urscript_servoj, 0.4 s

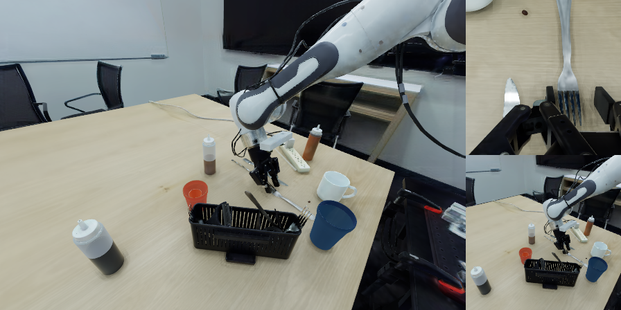R joints 1 64 6 -73 2 102 9, 556 86 24, -59 8 -81, 12 99 1, 46. Camera 409 534 465, 49 -66 -57, -78 -62 4
servoj([0.0160, 1.1160, 0.1053, -1.2767, 0.0435, 1.7841, 0.1647])
rq_move(120)

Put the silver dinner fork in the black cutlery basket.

servoj([0.0153, 1.1071, 0.1044, -1.2933, 0.0395, 1.7911, 0.1623])
rq_move(121)
